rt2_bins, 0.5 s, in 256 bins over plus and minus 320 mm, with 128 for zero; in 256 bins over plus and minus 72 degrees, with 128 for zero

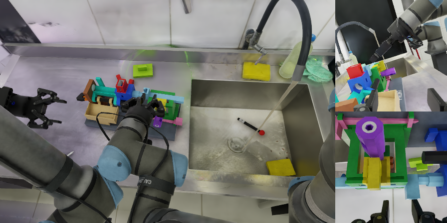R 446 129 420, 87 -7 -49, 8 100 0, 34. L 383 425 403, -7 -100 -2, -96 7 -27, 67. Camera 73 10 1020, 47 8 -88, 9 -100 -4

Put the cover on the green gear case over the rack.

0 129 129 128 128 129 127 156 128 128 128 128 128 128 61
